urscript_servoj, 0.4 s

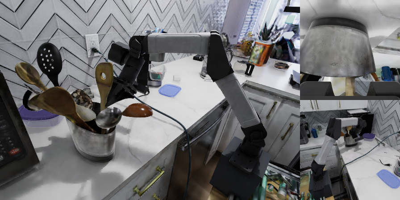R joints 26 131 124 -68 -43 109, 385 353 195, -12 70 -71, -98 -21 -4, 16. Camera -6 583 474, 57 -64 -52, -72 -69 6
servoj([0.4586, 2.2809, 2.1683, -1.1845, -0.7483, 1.9037])
rq_move(201)

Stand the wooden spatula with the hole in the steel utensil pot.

servoj([0.4571, 2.2993, 2.1571, -1.1821, -0.7378, 1.8855])
rq_move(255)
